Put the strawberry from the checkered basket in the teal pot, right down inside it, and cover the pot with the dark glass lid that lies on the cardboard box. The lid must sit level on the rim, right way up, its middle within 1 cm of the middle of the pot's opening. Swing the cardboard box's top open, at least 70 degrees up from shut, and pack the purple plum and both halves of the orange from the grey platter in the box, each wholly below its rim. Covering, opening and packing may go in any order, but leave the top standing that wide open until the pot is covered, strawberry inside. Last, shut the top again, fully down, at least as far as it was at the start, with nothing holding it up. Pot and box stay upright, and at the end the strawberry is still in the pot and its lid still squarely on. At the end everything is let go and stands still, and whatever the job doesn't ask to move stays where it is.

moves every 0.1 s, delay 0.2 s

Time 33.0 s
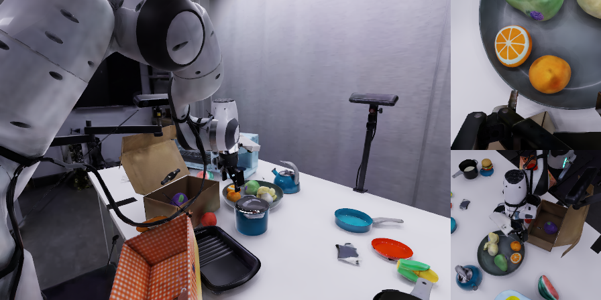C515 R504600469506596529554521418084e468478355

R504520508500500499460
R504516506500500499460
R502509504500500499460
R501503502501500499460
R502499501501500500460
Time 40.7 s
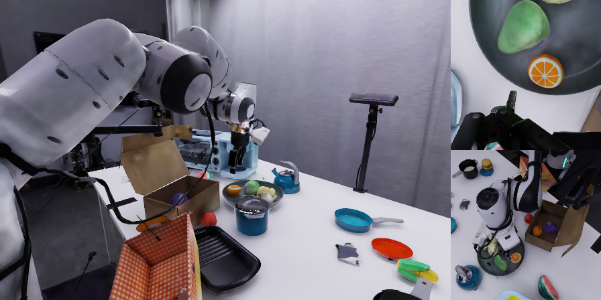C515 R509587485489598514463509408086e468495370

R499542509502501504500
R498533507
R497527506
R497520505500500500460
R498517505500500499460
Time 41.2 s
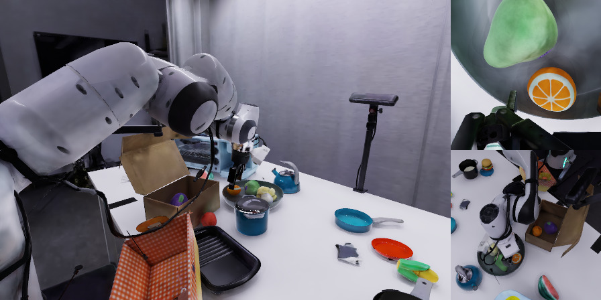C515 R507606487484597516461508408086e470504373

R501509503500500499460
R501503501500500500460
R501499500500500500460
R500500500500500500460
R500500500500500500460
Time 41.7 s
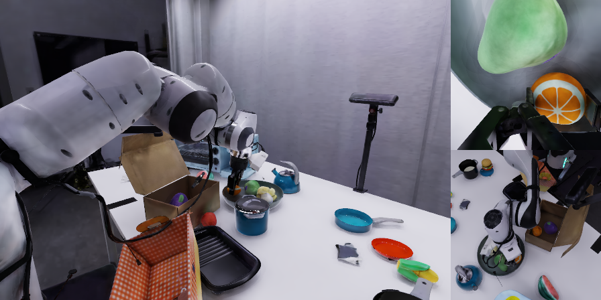C515 R506610489484598516461509408048e470507375

R500500500500500500460
R502490499500500500460
R503480497
R505461492
R505451490
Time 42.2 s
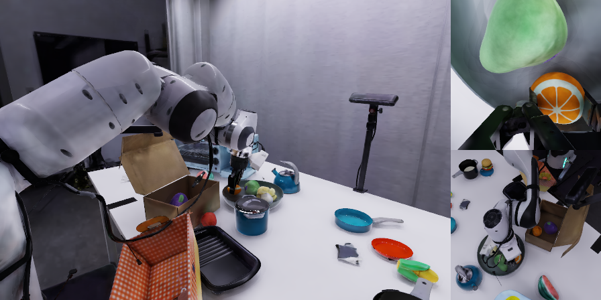C515 R507607489485598516461509408048e470504373

R494446480496502499490
R483448471493503498490
R466461461491504496490
R460473455491504496490
R455491451492504496490
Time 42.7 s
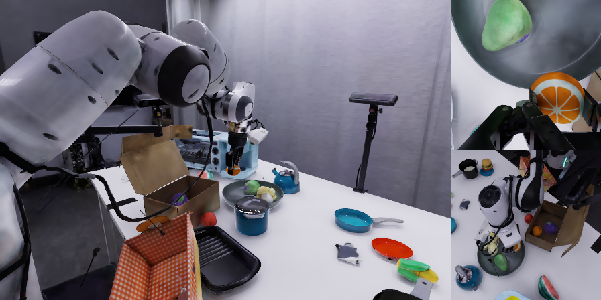C515 R500580475489599506457501410048e463483364

R454498453493504496490
R454502452493504496490
R454502452493504496490
R457502456495504497490
R459504459497503498490
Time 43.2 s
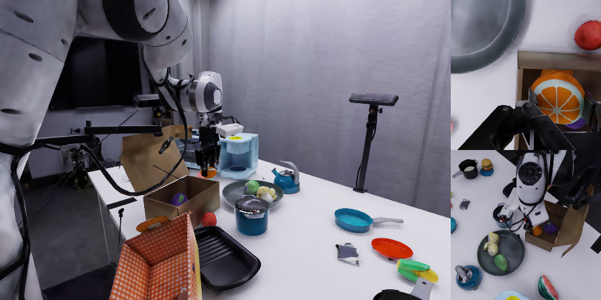C515 R478579453496600493451492413048e449464353

R470505470
R479504478499501499490
R492501491
R497500498
R501499502
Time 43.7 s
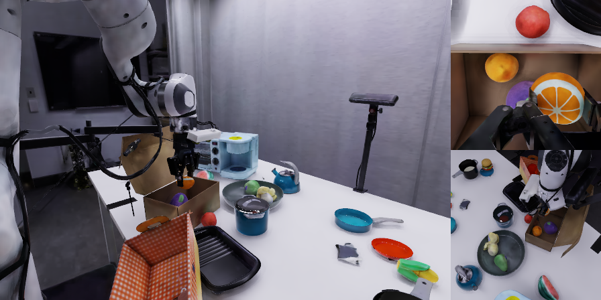C515 R463581439498599489449490415048e438456346

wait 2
R500516500
R500532498
R500550496
R500555496
R500546497
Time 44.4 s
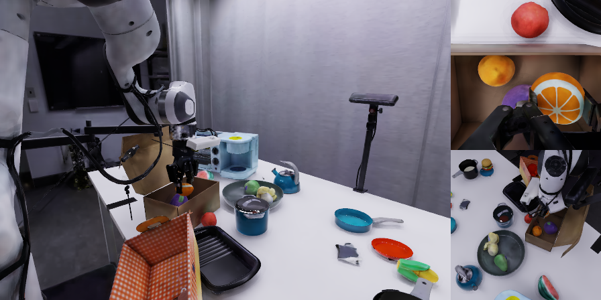C515 R463592438497599489449489415048e442459349

R501537498
R502524498500500499518
R501520498500500500518
R500511500501500500518
R501503501501500499512
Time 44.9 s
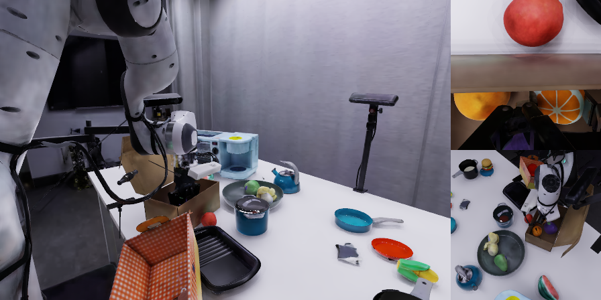C515 R463610436497599489449489415054e450466356

hold
hold
hold
hold
hold
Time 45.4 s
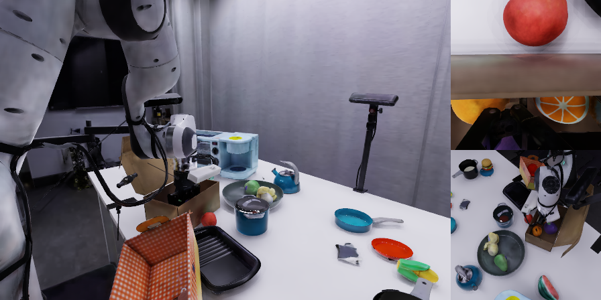C515 R463611436498599490448490415066e450466356

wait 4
R500489501
R500477503
R500456504
R500444505
R495437501501500501500
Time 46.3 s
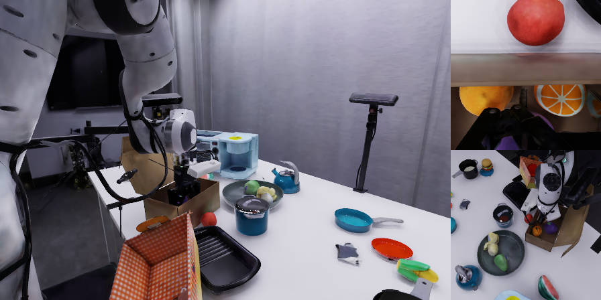C515 R464602437499600490448491415066e445462352

R489436497502500502500
R478440488506500502500
R472443483509500502500
R468446478511500501500
R467446478511500501500
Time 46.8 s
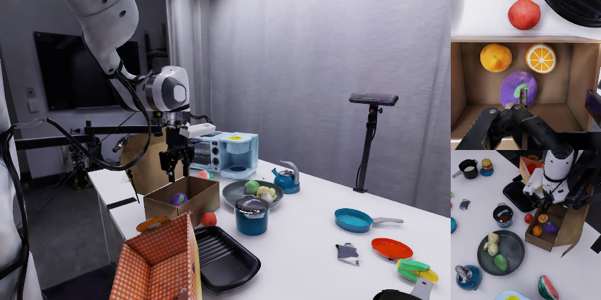C515 R457570435498600498448497415066e424452335

R467446480511500502500
R467446480511499502500
R460452488510499500500
R453456495508500499500
R445473512502501496500
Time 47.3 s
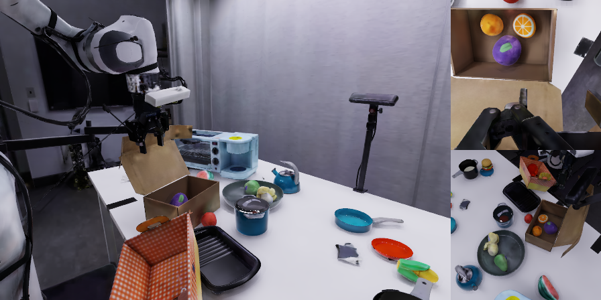C515 R440542426498598517448514416066e393452312

R444486523497501494500
R445504534493501491500
R449511535493501490500
R456527531492501488500
R459538528492502487500
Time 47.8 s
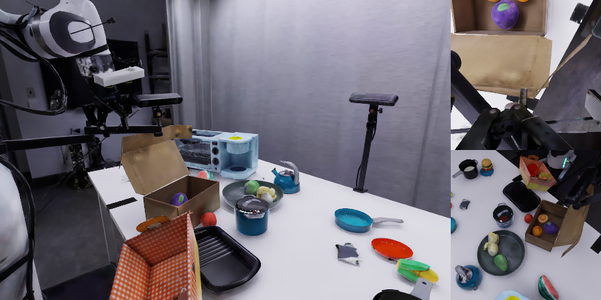C515 R411536436512598514449518416066e387454310

R482547515494502491500
R500547506497501495500
R514538497
R506529497
R502511499
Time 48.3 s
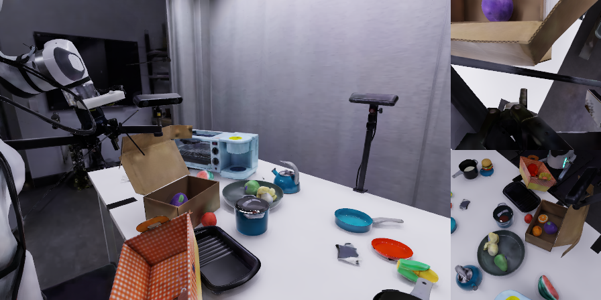C515 R404558442526596504450517415066e392452326

R500503501
R498498502
R498499501
hold
hold
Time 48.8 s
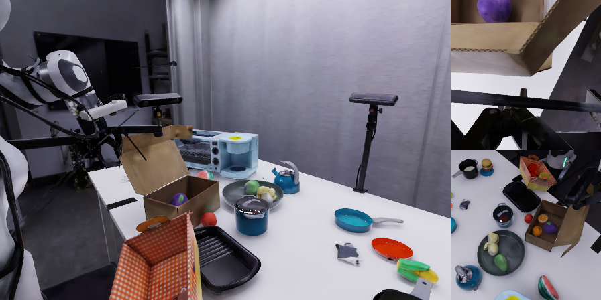C515 R405561441526596504450518415066e393452328

hold
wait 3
R508497496
R516493491
R522490487
R521490485
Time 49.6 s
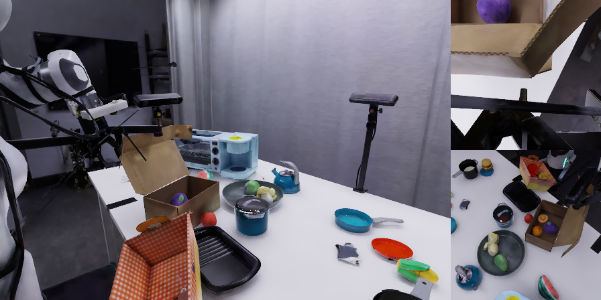C515 R408560440526596504450517415066e393452326

R527490481501499502500
R534490478503499505500
R541495475505499507500
R543500473505499507500
R544509472504499508500
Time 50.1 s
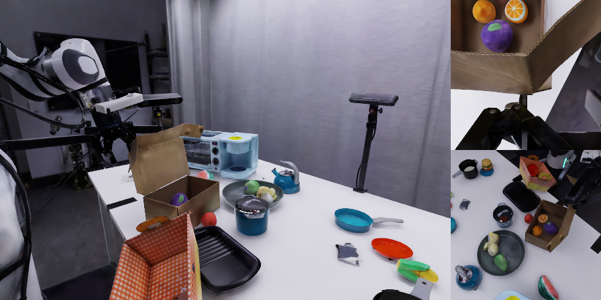C515 R423555431521598507450517415066e390452316

R543514474504499509500
R539524476503499510500
R536529478502499511500
R529537483501499511500
R527540486501499511500
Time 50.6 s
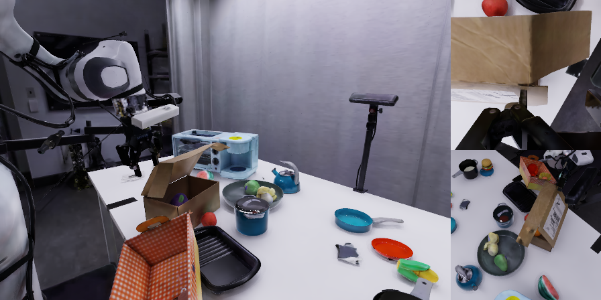C515 R445565416505599511448512415066e396451312

R518538491502499508500
R512531495503499506500
R505522499502499502500
R502518499
R502514500
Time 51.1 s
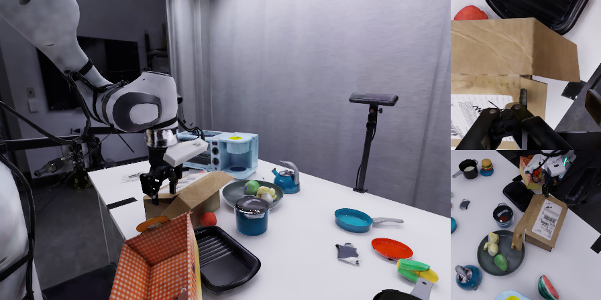C515 R453583411492599512448506415066e410448322

R503513499501500500500
R503507500
R502502500
hold
hold
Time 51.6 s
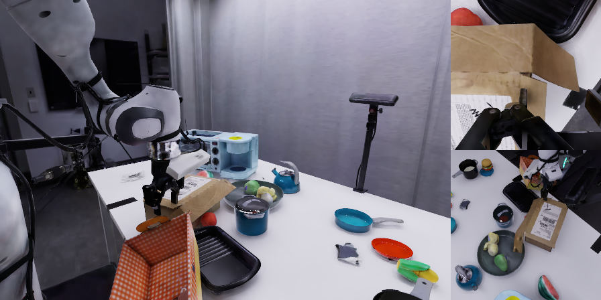C515 R454588411492599512448506415066e415448326

hold
hold
hold
hold
hold
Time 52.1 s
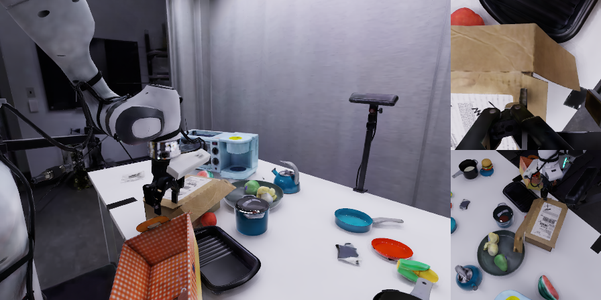C515 R454588411492599513448507415066e413448324

hold
R500490500
R500480500
R499462500500500501507
R499452500500501501507
R500449499500501500515
R500451498499500500510
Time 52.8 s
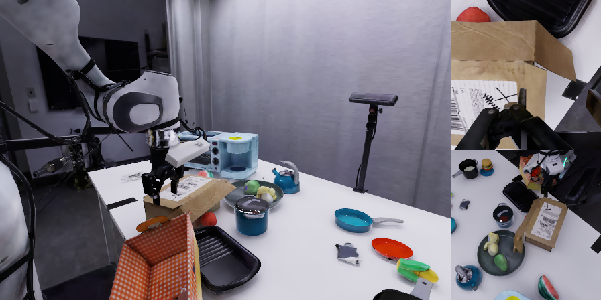C515 R454574411491599514448508415073e407449317

R500465499499500500512
R501474500
R501491499
R501498498
hold
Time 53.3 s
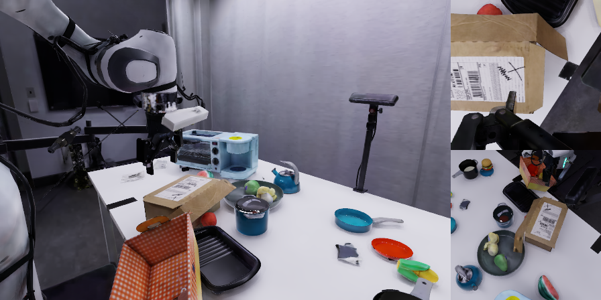C515 R454557411491599514448508415087e399450308

hold
hold
hold
hold
hold
hold
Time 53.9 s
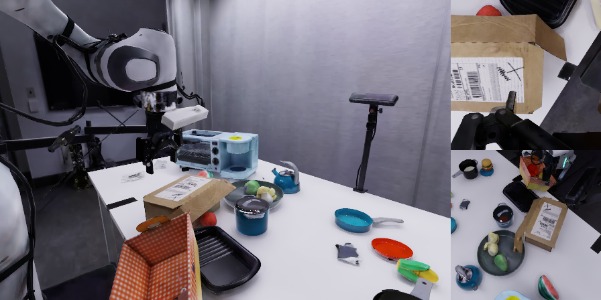C515 R454558411492599514448507415087e399450308

hold
hold
hold
hold
hold
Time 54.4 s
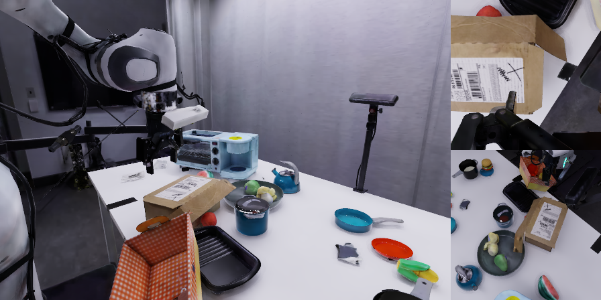C515 R454558411492599514448507415087e399450308

hold
hold
hold
hold
hold
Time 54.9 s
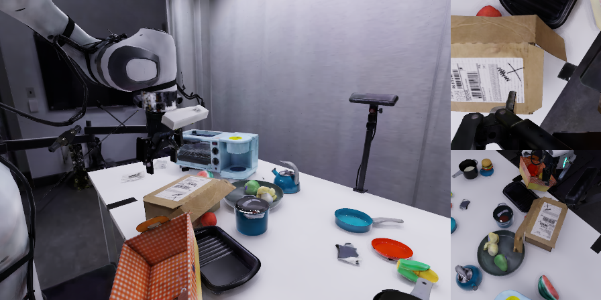C515 R454558411492599514448507415087e399450308

done
